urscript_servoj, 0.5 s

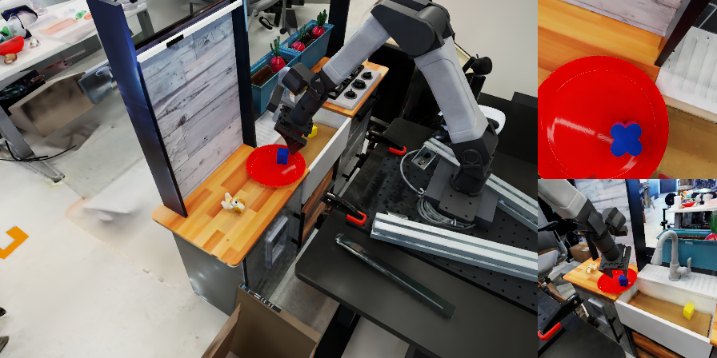R joints -5 132 75 -7 -12 -22, 447 -20 180, 43 17 -88, 35 -94 -1, 59. Camera 90 680 880, 37 -57 -74, -84 -54 0
servoj([-0.0862, 2.3043, 1.3029, -0.1283, -0.2077, -0.3918])
rq_move(51)

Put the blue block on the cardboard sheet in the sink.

servoj([-0.0740, 2.4486, 1.3692, 0.0103, -0.2486, -0.4027])
rq_move(48)
